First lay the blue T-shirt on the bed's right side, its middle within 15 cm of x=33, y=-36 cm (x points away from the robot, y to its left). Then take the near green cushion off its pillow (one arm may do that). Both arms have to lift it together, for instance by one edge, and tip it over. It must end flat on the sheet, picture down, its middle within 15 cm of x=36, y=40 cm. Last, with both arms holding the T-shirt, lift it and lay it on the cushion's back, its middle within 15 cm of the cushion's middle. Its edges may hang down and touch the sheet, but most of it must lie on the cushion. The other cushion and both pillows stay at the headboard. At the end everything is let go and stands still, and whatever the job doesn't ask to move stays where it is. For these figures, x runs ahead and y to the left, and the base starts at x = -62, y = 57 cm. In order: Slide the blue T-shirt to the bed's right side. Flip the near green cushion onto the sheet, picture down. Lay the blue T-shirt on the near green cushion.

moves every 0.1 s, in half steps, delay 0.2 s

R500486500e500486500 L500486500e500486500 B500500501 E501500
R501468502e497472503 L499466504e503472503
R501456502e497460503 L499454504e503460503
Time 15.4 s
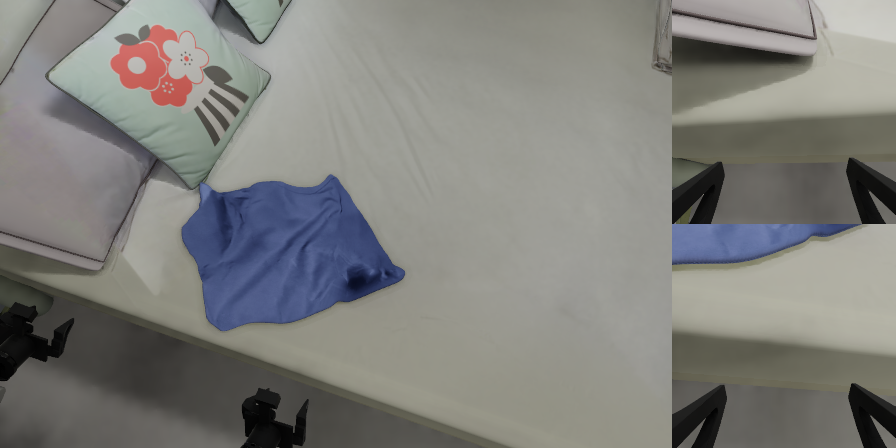C567 R475770266532562572595484472089e422738124 L338768312515561577594516469089e300738165 E500538

R501452502e498456501 L499450504e503456501
R500452500e498454501 L501452502e503454501
R500452500e498454501 L501452502e501454502
R501452502e498454501 L500452500e500454500
R501452502e499454503 L499452503e501454502
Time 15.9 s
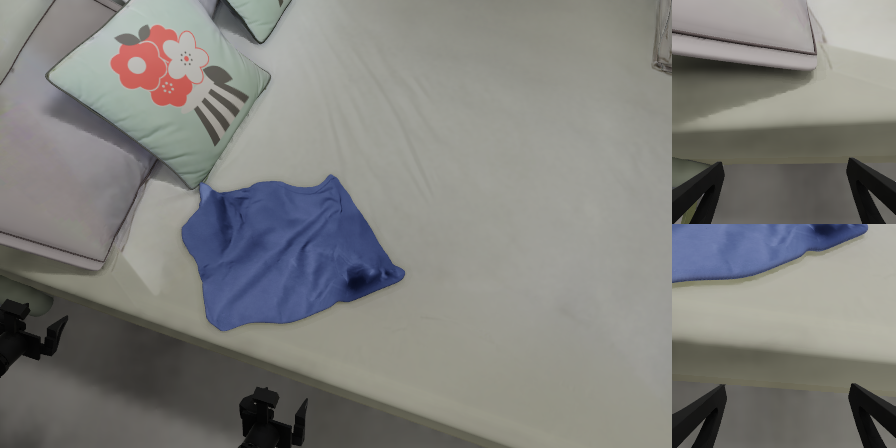C567 R475762266532562571595484472089e422731124 L338761311515562577594516469089e300731165 E500538

R501452502e499454503 L499454503e503454501
R500450500e498454501 L501452502e503454501
R500452500e498454501 L500452500e502454499
R501456502e498458501 L500456500e500458500
R501470502e499472503 L501470502e500472500
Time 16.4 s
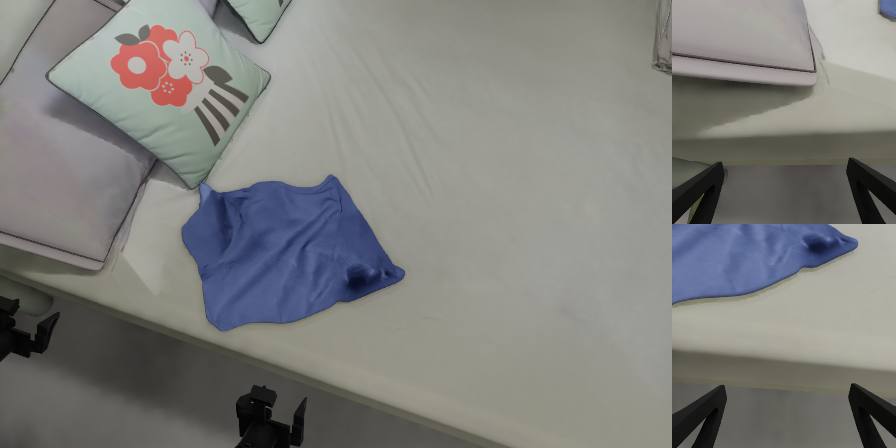C567 R475754266532562571595484472089e422723124 L338752311515562577594516469089e300723165 E500538

R500484500e498486501 L499484503e501486502
R500492500e500494500 L500492500e502494499
R502494499e500496500 L498494501e502496499
R501494502e499498503 L501496502e503498501
R501494502 L501496502
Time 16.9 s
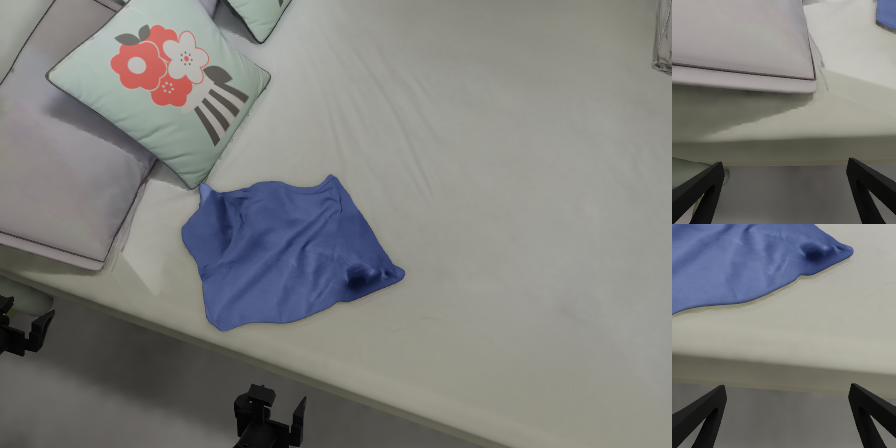C567 R475751266532562571595484472089e423719124 L338749311515562577594516469089e300719166 E500538

R500494500 L500494500
R502496499 L500494500
hold
hold
R500496500
R500496500
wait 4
R500496500
hold
B504497499
B508495497
B513493495
B516491495
B517490495
B517490494
B517490494
B517490494
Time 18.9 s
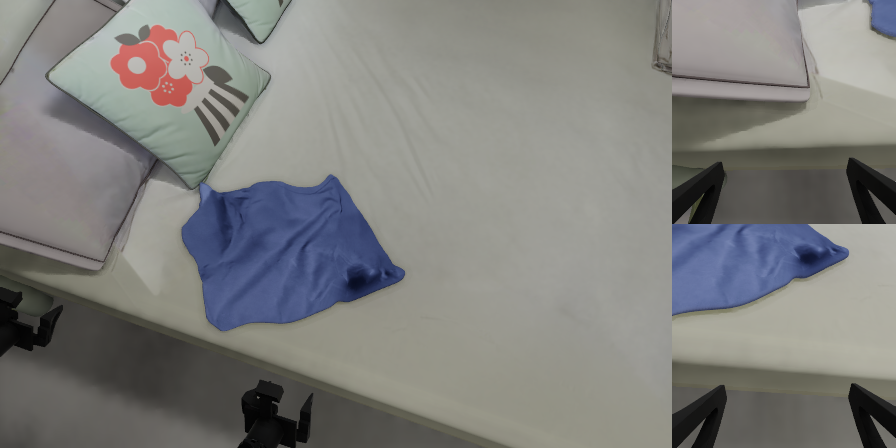C567 R479751268532562571594484471089e426719127 L344749315516562577593516468089e304719169 E500538

B517490494
B517490494
B517490494
B517490494
B518490494
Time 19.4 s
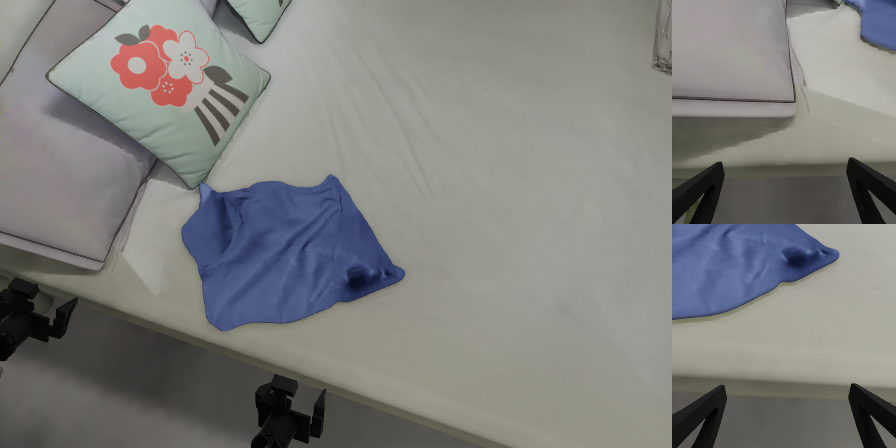C567 R486751270533562571594484470089e430719130 L351749319517562577593516467089e309719174 E500538

B518490494
B518490494
B517490494
B517490495
R500496500 B517490494
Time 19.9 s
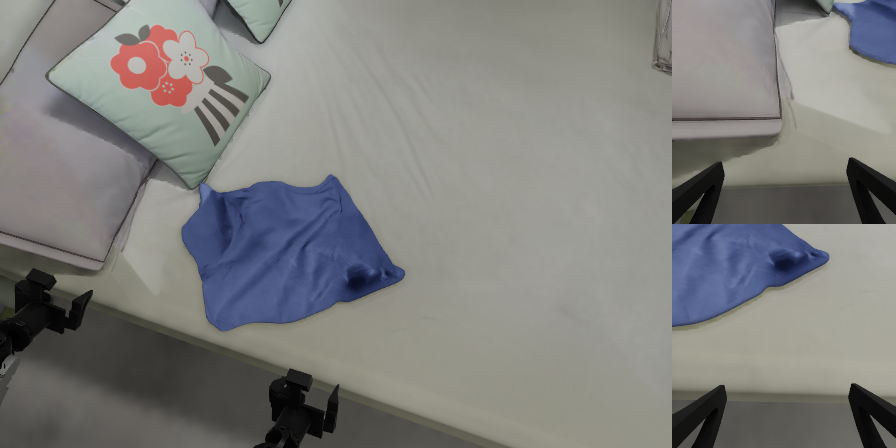C567 R492751272535562570593484468089e434719133 L358749324518562577592516465089e314719179 E500538

B517490494
B517490494
B517490494
B517490494
B517490494
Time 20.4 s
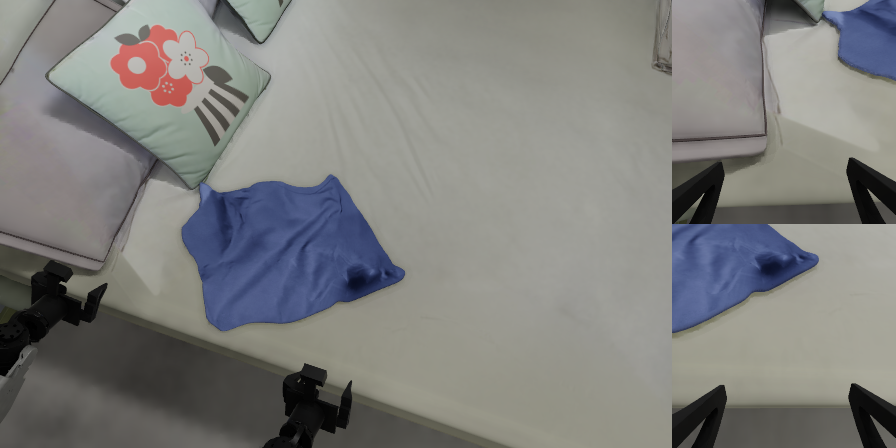C567 R499751274536562570593484467089e438719135 L365749327519562576592516464089e319719183 E500538

B517490494
B518490494
B518490494
B518490495
B517490495
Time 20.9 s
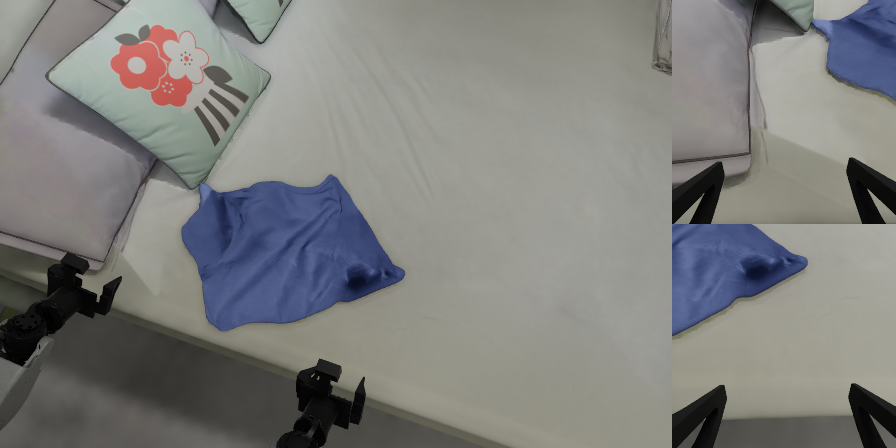C567 R505751276537562569592484465089e443719138 L373749331520562576591516462089e324719188 E500538

B517490494
B517490494
B517490494
B517490494
B517490494
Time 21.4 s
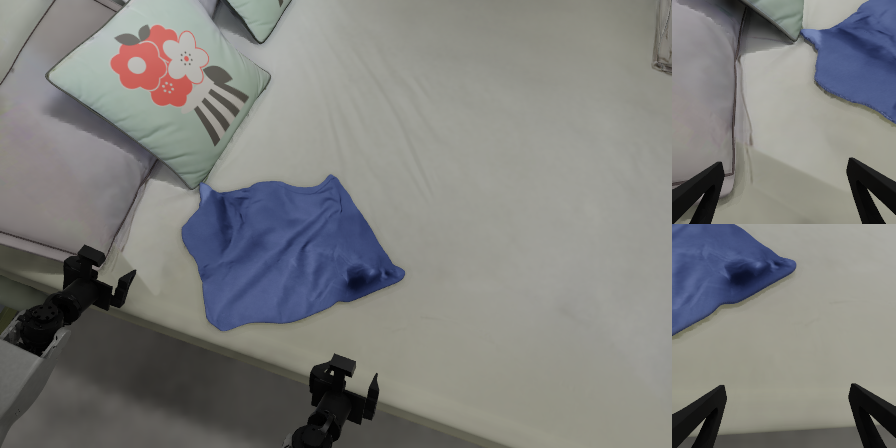C567 R512751278538562568592484464089e447719141 L380749335522562576591516461089e329719193 E500538

B517490494
B517490494
B518490494
B518490494
B518490494
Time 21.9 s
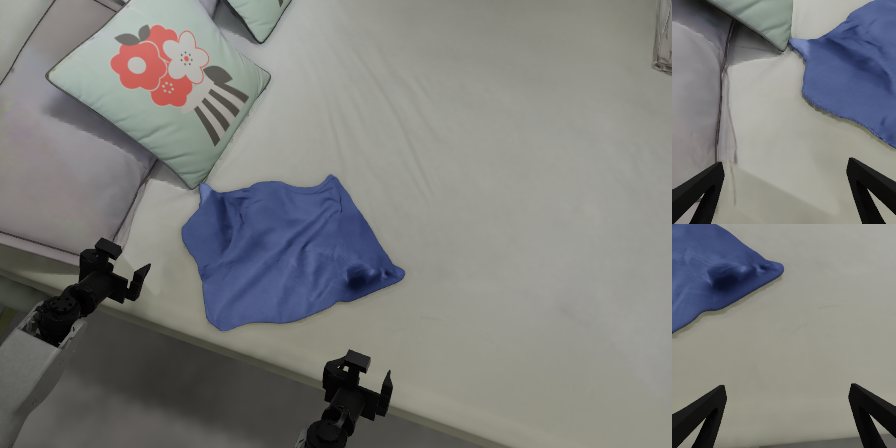C567 R519751279539562568591484462089e452719144 L388749339523562575590516459089e334719197 E500538

B517490494
B517490495
B517490495
B517490494
B517490494
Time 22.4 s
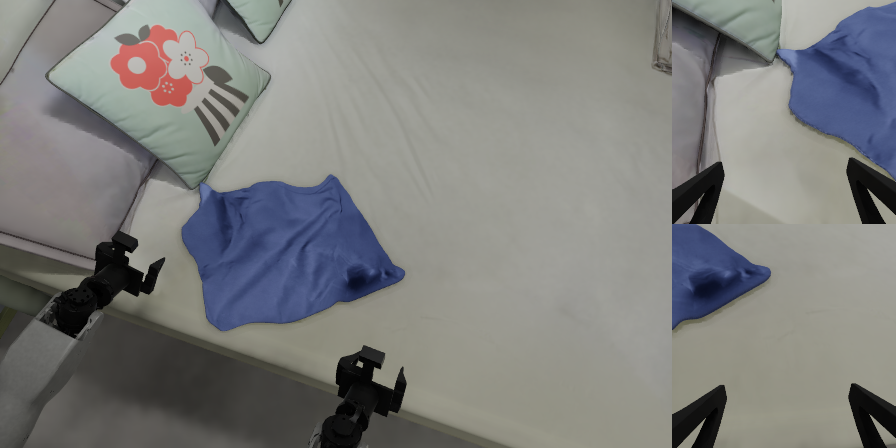C567 R525751281540562567591484461089e456719146 L395749343524562575589516458089e340719202 E500538

R500496500 B517490494
B517490494
B518490494
B518490494
B518490494
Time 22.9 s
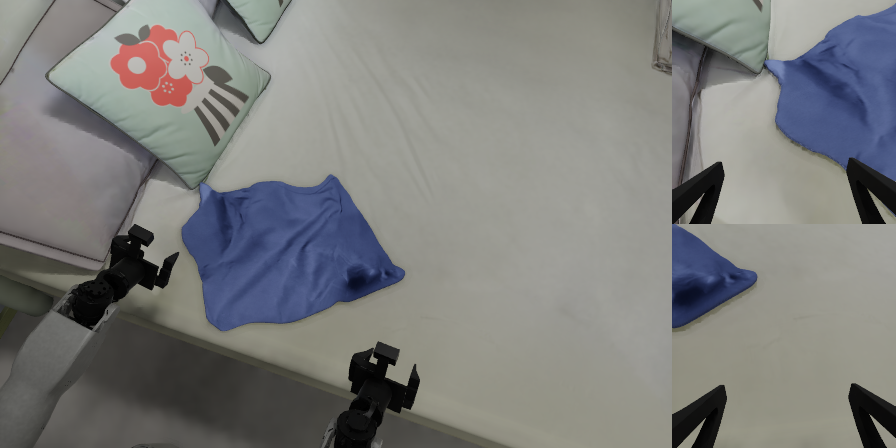C567 R532751282541562567590484460089e461719149 L403749346525562575589516457089e345719206 E500538

B517490494
B517490494
B517490494
B517490494
B518490494
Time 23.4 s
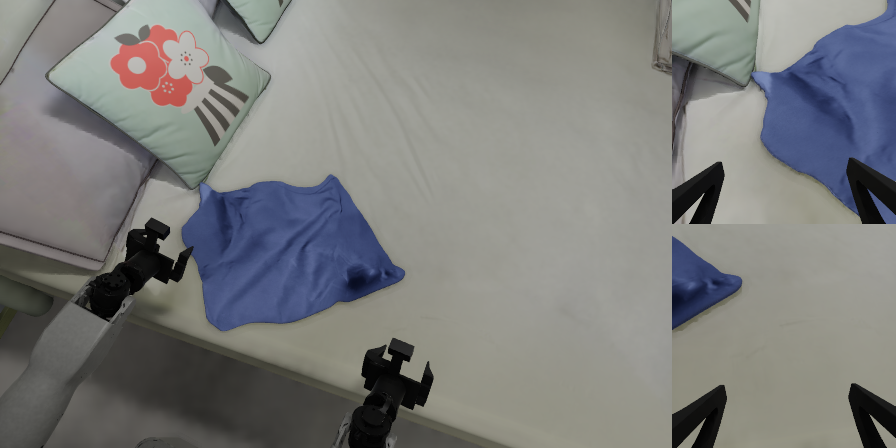C567 R539751284542562566589484458089e466719151 L411749349526562574588516455089e351719210 E500538

B518490494
B518490495
B517490494
B517490494
B517490494
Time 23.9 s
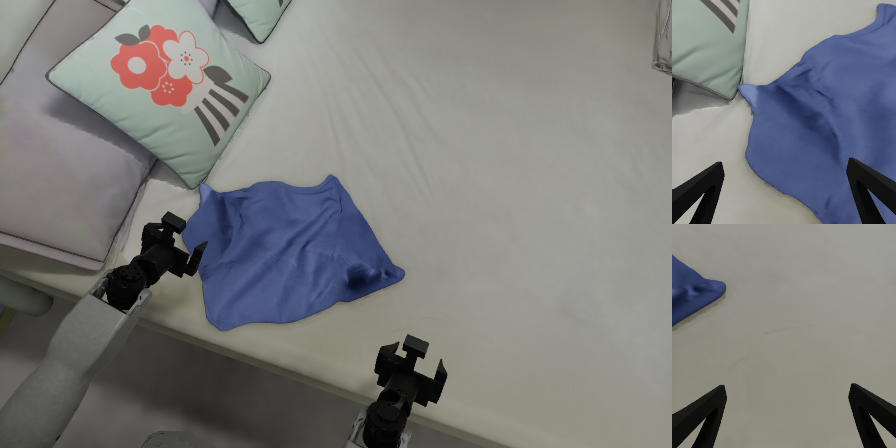C567 R545751285543562565589484457089e470719154 L418749353527562574587516454089e356719215 E500538

B517490494
R500496500 B517490494
B517490494
B517490494
B518490494
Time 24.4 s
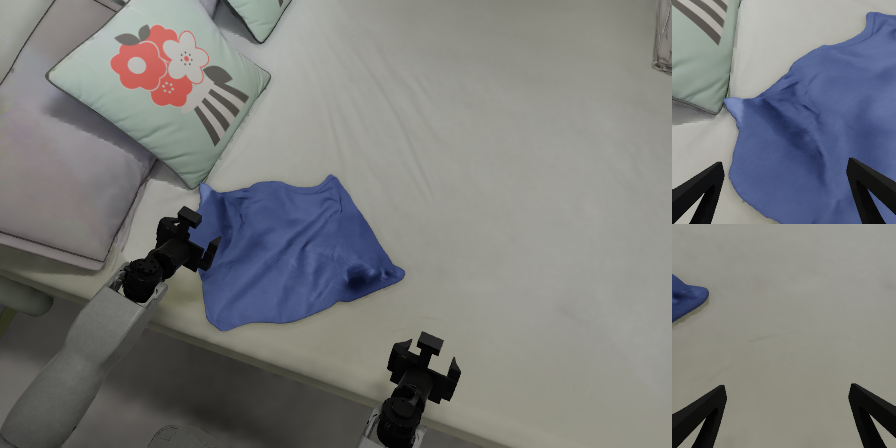C567 R552751286544562565588484455089e475719156 L426749356529562573587516453089e362719219 E500538

B518490494
B518490494
B518490495
B517490494
B517490494
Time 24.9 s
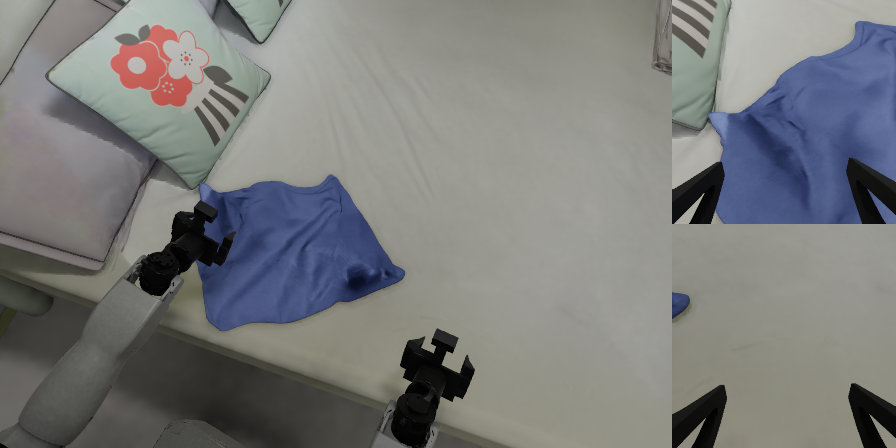C567 R559751287545562564587484454089e480719158 L434749359530562573586516451089e368719223 E500538

B517490494
B517491494
B517491494
B518490494
R500496500 B518490494
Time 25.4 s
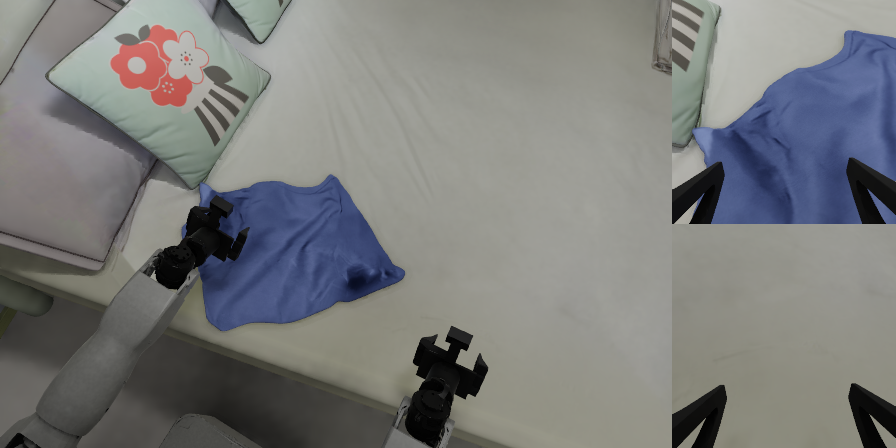C567 R566751288546562563587484453089e484719161 L442749362531562573585516450089e374719227 E500538

B518490495
B517490495
B517490494
B517490494
B517490494
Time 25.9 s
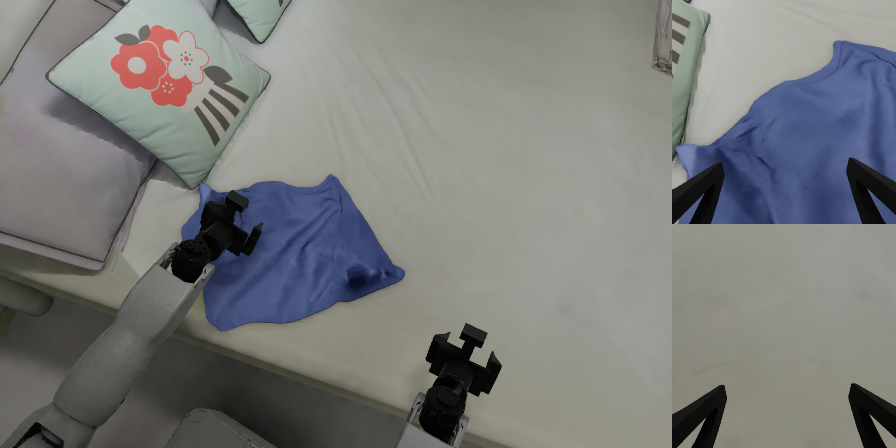C567 R572751289547562563586484451089e489719163 L450749364532562572584516449089e379719230 E500538

B518490494
B518490494
B518490494
B517490494
B517491494
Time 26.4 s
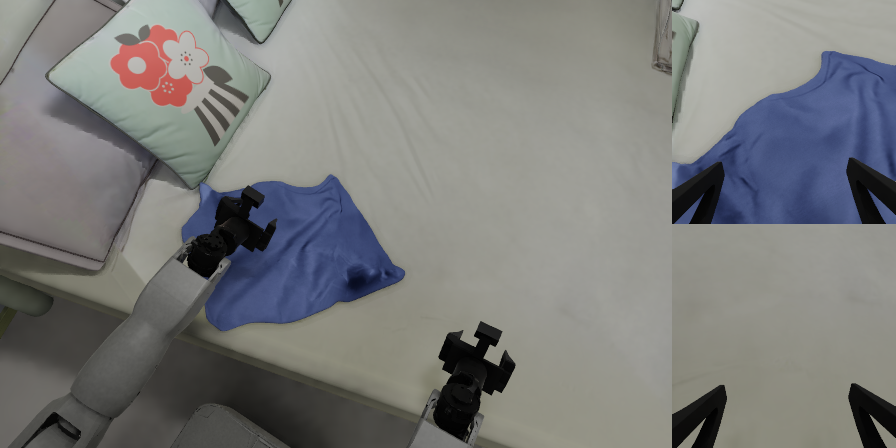C567 R579751290548562562585484450089e494719165 L458749367533562572583516447089e385719234 E500538

B517491494
B517491494
B517490494
B518490494
B518490494
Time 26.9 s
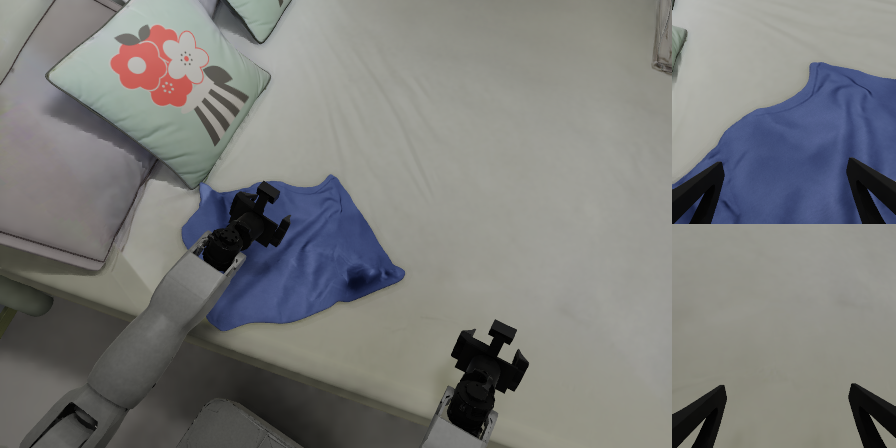C567 R586751290549562561584484449089e499719167 L466749370534562571583516446089e391719238 E500538

R503496501 B518490495
B518490495
B517490494
B517490494
B513493496
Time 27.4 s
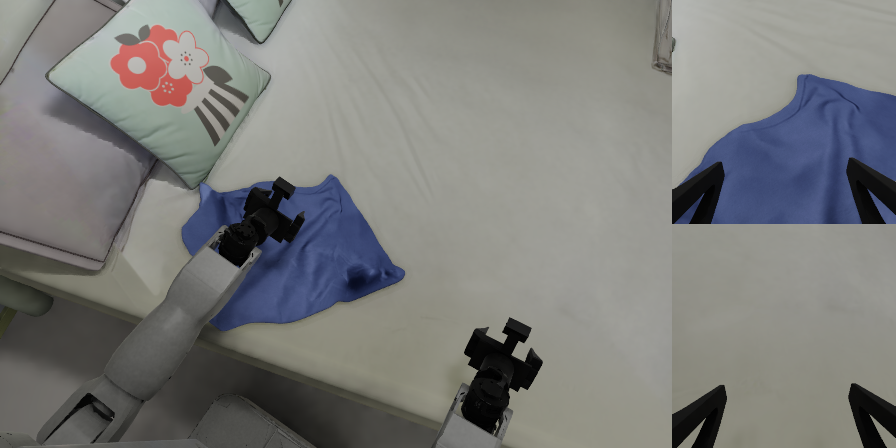C567 R593751291550562560584484447089e504719169 L474749372535562570582516445089e397719241 E500538

B509495498
B505498499
hold
hold
hold
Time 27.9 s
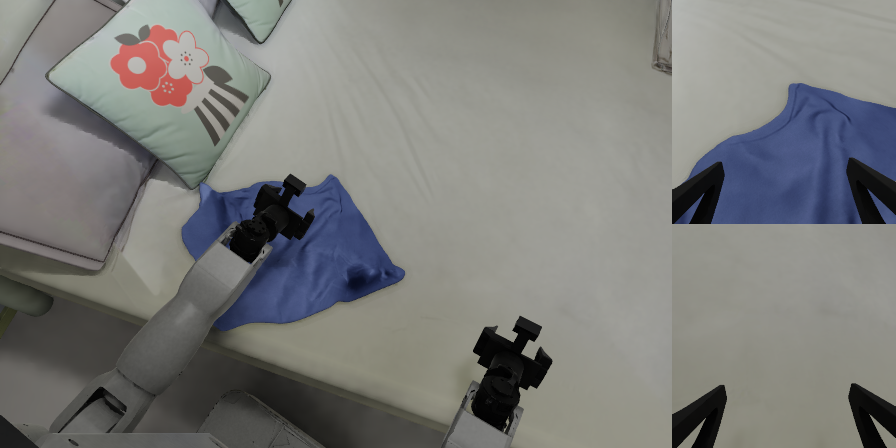C567 R596751291550562560583484447089e507719170 L478749373536562570581516444089e400719242 E500538

R489496509498496501500 L484490498501498497500
R482494519497492502500 L470482498
R463492539494484506493 L433462497503492493500
R452486558493478507493 L406452488502490489500
R451480567490476507491 L385446485504488488500
R450480569490476507495 L387446482504490488500
R450480569490474507491 L387442482503490486495
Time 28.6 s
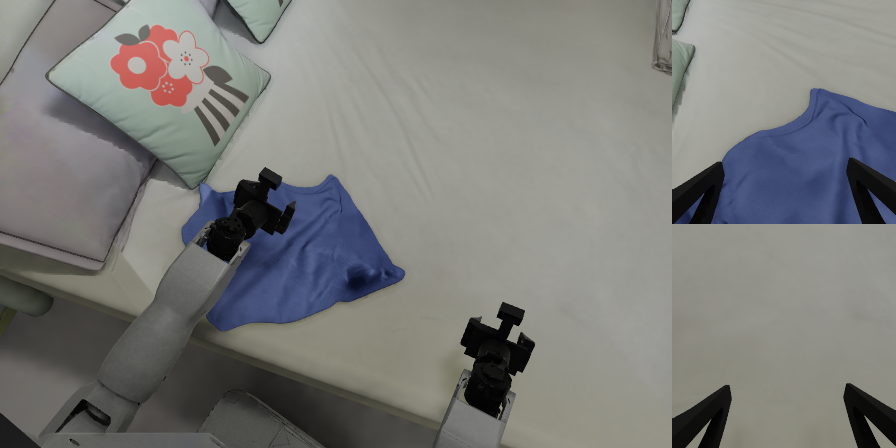C567 R585751301538569562591487460080e512719173 L462738373535557575586511451089e394719236 E500538

R452482568490474507494 L390440482503488486495
R452482568490474507491 L389440485504488488495
R453482570490474507494 L392444486503488486500
R450484572488472508491 L391448488503488486500
R451488571487470509495 L389448492503488486500e466464463
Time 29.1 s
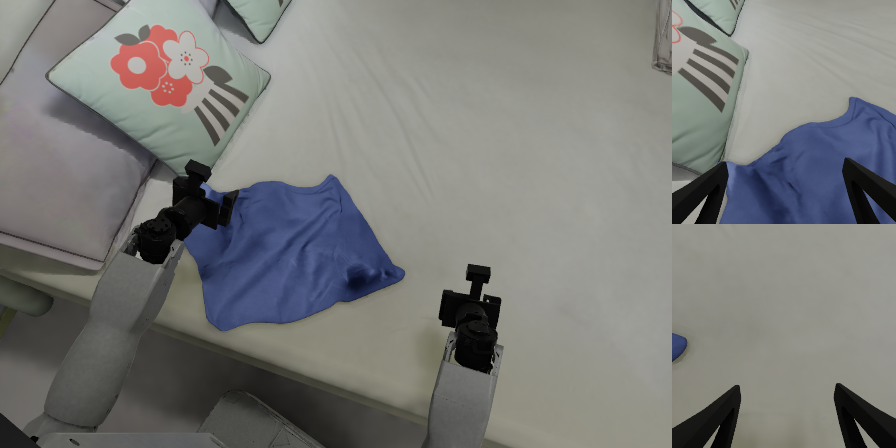C567 R569749318516577562598492484064e523715183 L433724371533550580592502461082e384715225 E500538

R452486573485466510494 L390446494503490486500e466450467
R455486573485466510500 L388446498506488487500
R453488577483462511495 L387446503506486487493
R449492582484458513500 L390452504503488483493
R445498587481454515494e557428625 L391456506503488483495
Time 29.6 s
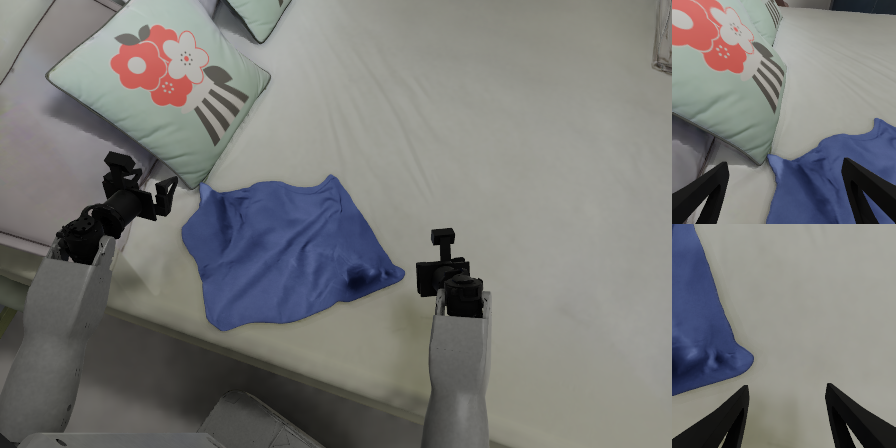C567 R552750334490584553599503515054e536705200 L403711371529543586596491472079e378709219 E500538

R438500592479450516500e544416646 L386458509503486486500
R434500599479448516495e528404664 L392458507503488486500e469488508
R422496607478444517500e503392685 L397460508503490486500e466488511
R429492595481450515500e489398671 L423470508502492492500
R443488581483458511500e478406651 L448480506502494496500
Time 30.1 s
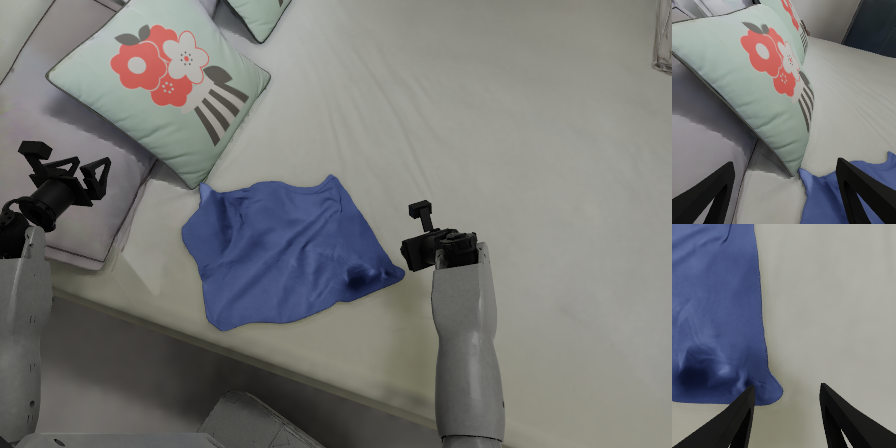C567 R541754347468588536590516541046e544693221 L376699373526535590596477481074e375708219 E500538

R467484558490472507500e482426610 L485490503
R485480539494484502500e488452568 L497496499e487492499
R497480521 Le489492498
R499490506 L498496501
R501504494 L498496501
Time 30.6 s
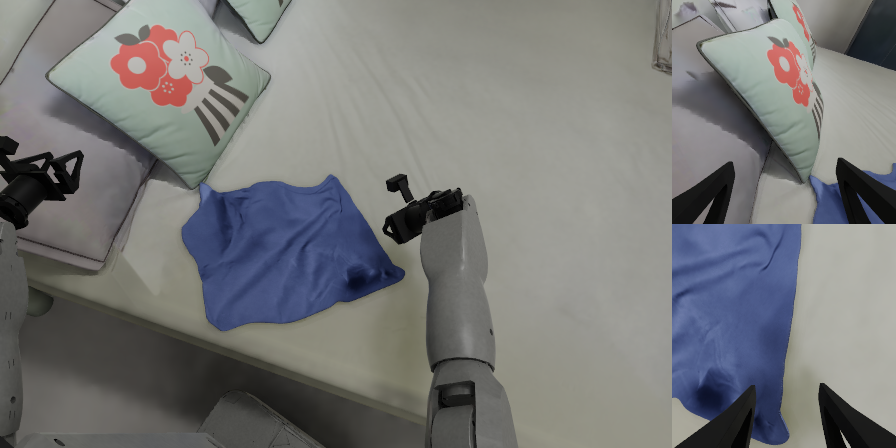C567 R533751360458588524580523556046e541682240 L369697374524533591595475483074e371707220 E500538

R503504493 L498496501
hold
hold
R500496500
R500496500
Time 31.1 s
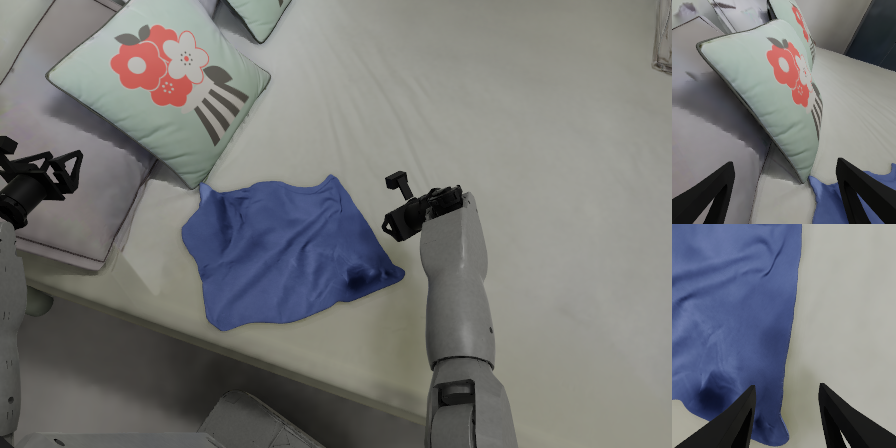C567 R534752358458588524580523555046e540682241 L369697374524533591596476484074e371707220 E500538

R500496500
R500496500
R501496502
R500496500
R500496500
R498496501
hold
R494508499
R489520498497500499500
R476548492493500497500
R463568488489500495500
R454566492491498497500
R458560494493498497500
R476544499
R487534502
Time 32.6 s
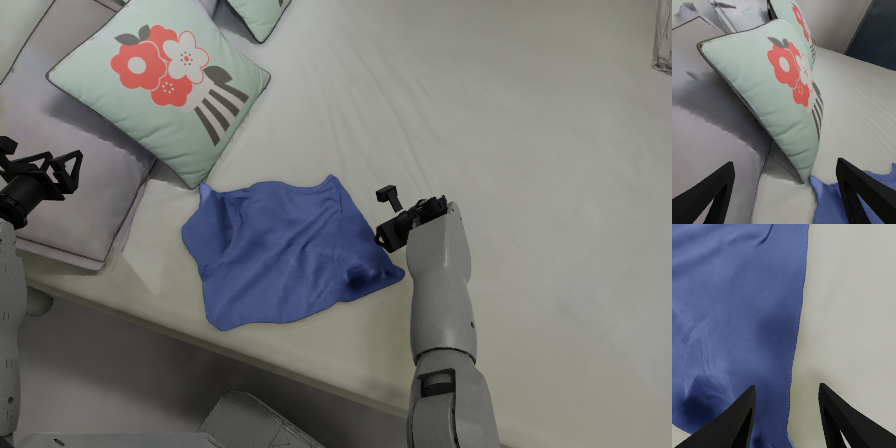C567 R528768355461591517581525554046e534682245 L369697374524533591596476484074e371707220 E500538

R492520503
R497510502
R499502506500500500489
R500502507500500500489
R502504506502500499482
